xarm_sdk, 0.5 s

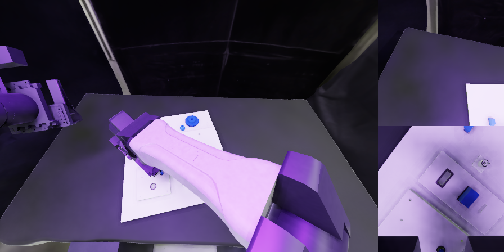R 260 80 46, 14 18 -97, 78 -62 0, 10. L 338 320 218, 73 15 -66, 21 -98 1, 73. Camera 121 -17 510, 57 0 -82, 1 -100 0
right.set_servo_cartesian([259.6, 80.0, 46.4, -179.9, -13.0, 51.6])
right.set_gripper_position(111)
left.set_servo_cartesian([337.9, 319.5, 218.1, 178.7, -48.5, 13.2])
left.set_gripper_position(838)

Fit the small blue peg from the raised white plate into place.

right.set_servo_cartesian([260.3, 82.5, 41.9, -180.1, -12.7, 52.1])
right.set_gripper_position(0)
left.set_servo_cartesian([337.6, 319.3, 218.1, 178.6, -48.4, 13.3])
